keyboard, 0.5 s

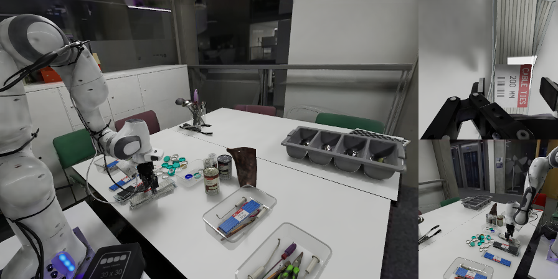R -314 587 766, 0 100 -1, -71 0 71, 69. Camera 627, -3 41 91, 100 7 0

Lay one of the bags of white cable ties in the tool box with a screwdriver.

> x40
